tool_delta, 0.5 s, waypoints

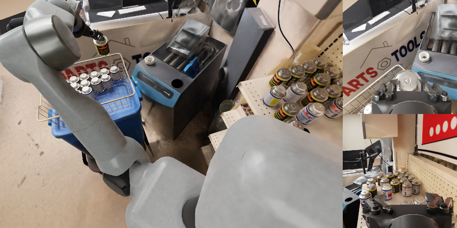R 699 419 -29, 0 27 96, 100 1 0, 89. L -354 566 747, 8 77 63, 94 16 -31, 45. Camera 700, 0 87 49, 100 0 0

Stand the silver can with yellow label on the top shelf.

L653757523469504552485
